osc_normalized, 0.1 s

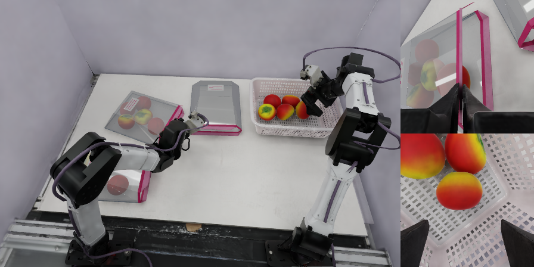R 517 -449 113, 49 28 -82, 75 -62 23, 89. L 425 109 88, 93 0 -37, -28 -65 -71, 4. Camera -129 -27 838, 57 3 -82, 1 -100 -3

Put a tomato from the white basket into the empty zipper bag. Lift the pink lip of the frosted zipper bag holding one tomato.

[-0.002, -0.001, -0.006, 0.000, 0.000, 0.000, -0.96, -0.001, -0.004, -0.002, 0.003, 0.000, -0.006, 1.00]
